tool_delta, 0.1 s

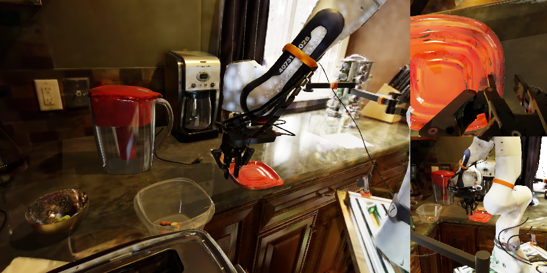R 99 390 641, 1 100 0, -95 1 -31, 30. Camera 409, 1 38 92, 100 -4 0

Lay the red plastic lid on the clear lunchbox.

R502499502499499500499
